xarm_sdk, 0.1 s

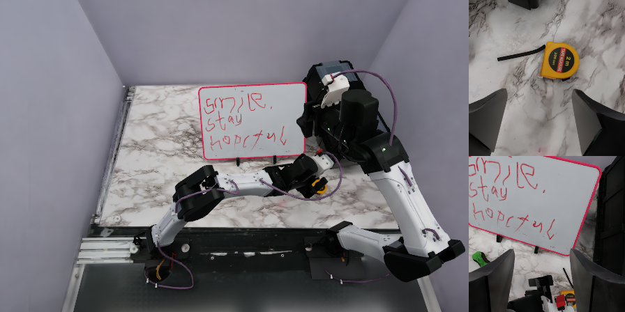R 297 -181 364, 86 31 -41, 34 -94 0, 60. L 223 -231 85, 41 -71 -57, -86 -51 2, 76. Camera -163 42 954, 49 0 -87, -1 -100 0
right.set_servo_cartesian([296.8, -181.5, 363.8, -179.6, -65.9, 19.5])
right.set_gripper_position(552)
left.set_servo_cartesian([223.0, -231.3, 84.6, 178.2, -55.2, -57.9])
left.set_gripper_position(703)

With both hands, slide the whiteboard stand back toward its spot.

right.set_servo_cartesian([284.1, -206.0, 350.6, -174.2, -62.2, 9.2])
right.set_gripper_position(558)
left.set_servo_cartesian([241.6, -186.3, 84.1, 175.6, -51.9, -44.8])
left.set_gripper_position(647)
